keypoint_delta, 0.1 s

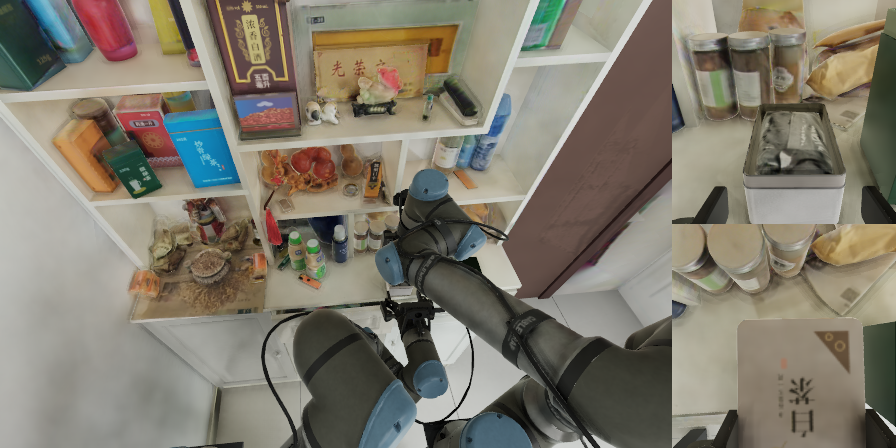R 180 780 546, 0 99 17, 100 0 3, 78. L 182 913 482, -3 34 94, 100 0 4, 87. Camera 972, -2 77 64, 100 2 0

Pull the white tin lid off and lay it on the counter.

R512500504541500502460500500 L500500500504499500495499499
